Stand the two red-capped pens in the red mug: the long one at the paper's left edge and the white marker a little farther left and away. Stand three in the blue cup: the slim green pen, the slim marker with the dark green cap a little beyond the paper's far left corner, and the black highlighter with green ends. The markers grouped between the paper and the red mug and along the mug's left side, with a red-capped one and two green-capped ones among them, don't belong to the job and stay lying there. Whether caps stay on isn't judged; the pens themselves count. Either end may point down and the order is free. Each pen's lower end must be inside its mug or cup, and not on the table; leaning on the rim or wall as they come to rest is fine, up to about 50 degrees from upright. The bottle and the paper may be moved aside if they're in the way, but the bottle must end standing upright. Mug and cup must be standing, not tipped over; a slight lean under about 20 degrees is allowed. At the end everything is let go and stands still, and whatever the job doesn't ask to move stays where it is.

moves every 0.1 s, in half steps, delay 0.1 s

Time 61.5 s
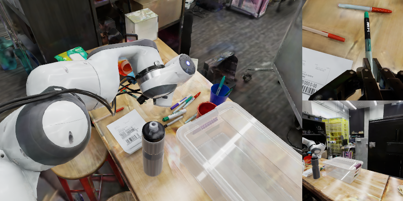C547 R489675418455582536563501578011e453578304

hold
hold
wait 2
R505474502507490490490
R514446502513480481490
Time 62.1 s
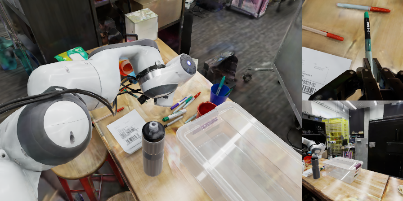C547 R490675418456582536563500578011e453578304

R523422503519470474490
R526404499521466469490
R527396496523462468490
R528394494523462468490
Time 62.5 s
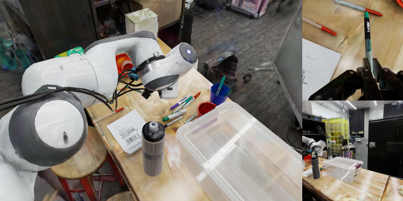C547 R494666420462585537551485585011e452576303

R533398491523460469490
R537404490521460469490
R544410491519460469490
R549414493518460468490
